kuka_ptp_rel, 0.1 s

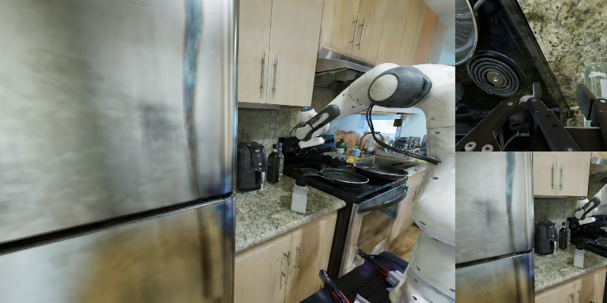R joints -6 12 -11 -109 -21 142 18, 656 -237 246, 27 -35 -90, 41 89 -23, 42. Camera -58 617 484, 91 -37 -21, -38 -93 0

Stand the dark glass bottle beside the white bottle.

PTP_REL {A1 -0.02, A2 -1.58, A3 0.81, A4 -1.91, A5 1.36, A6 3.65, A7 -1.48}
